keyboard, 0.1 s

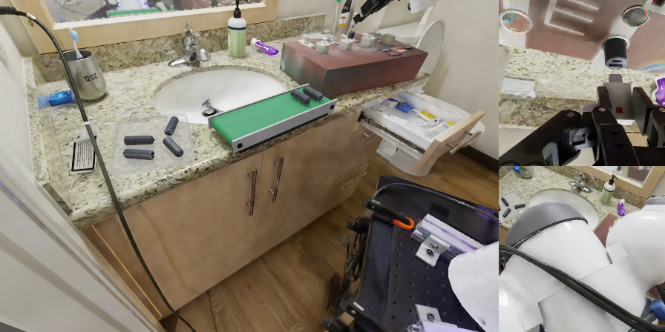R 378 197 922, -43 77 47, -74 0 -67, 23. Camera 354, 3 70 71, 100 -4 0

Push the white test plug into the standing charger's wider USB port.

> f2 x23
